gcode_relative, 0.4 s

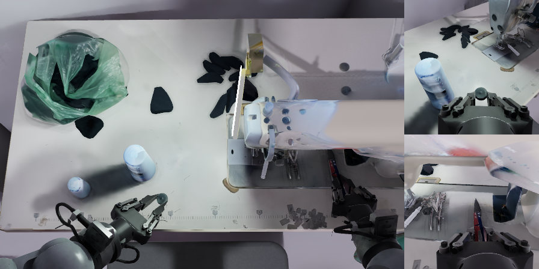R 367 -321 28, 74 9 -67, 11 -99 -1, 18. L 311 68 81, 57 -49 -66, -65 -76 0, 22. Camera 110 -16 1091, 32 0 -95, -1 -100 0

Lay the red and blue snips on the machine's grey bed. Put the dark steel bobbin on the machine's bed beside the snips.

T1 G91 G1 X6.4 Y-6.7 Z-1.7 A-0.4 B0.2 C0.0 S0.0
T2 G91 G1 X-1.2 Y-9.7 Z-2.3 A0.0 B0.2 C-0.7 S0.0
